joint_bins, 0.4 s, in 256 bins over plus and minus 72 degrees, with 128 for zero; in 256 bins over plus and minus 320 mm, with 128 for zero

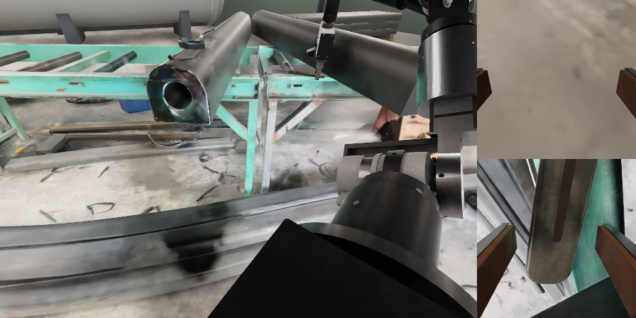R joints 63 43 -89 -41 133 92 -58, 437 -956 750, 6 -14 -99, 41 -90 16, 46. L joints -81 -88 104 -100 16 46 -20, 634 469 173, 74 2 -67, 1 -100 -1, 74. Torso joints 135. Base. Head -52 37. Camera 109 -46 1017, 50 -63 -60, -78 -63 1

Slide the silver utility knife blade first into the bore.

128 128 128 128 128 128 128 0 128 128 128 128 128 128 128 255 128 128 128 128 128 128
